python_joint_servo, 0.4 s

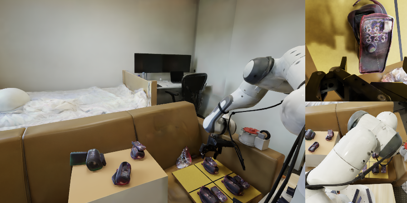R joints -49 69 15 -91 -12 152 -10, 520 -314 124, 3 20 -98, 37 91 19, 85. Camera 1 467 776, 81 -52 -28, -54 -84 0
arm.servo_j([-0.860, 1.206, 0.260, -1.594, -0.205, 2.657, -0.169])
arm.gripper.move(0.085)

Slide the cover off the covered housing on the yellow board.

arm.servo_j([-0.858, 1.200, 0.256, -1.601, -0.205, 2.659, -0.166])
